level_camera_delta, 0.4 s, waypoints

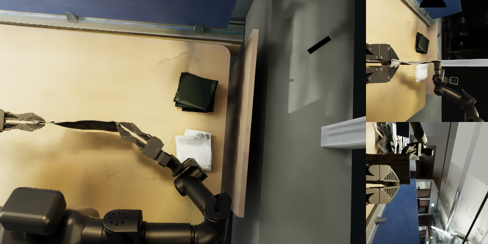R -236 1138 129, -82 -22 54, 55 -1 83, 9. L -533 1134 141, 91 41 0, -1 2 -100, 9. Camera 1435, 0 99 13, 100 0 0

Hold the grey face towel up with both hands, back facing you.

R500537526491508500491 L500538525490500500491
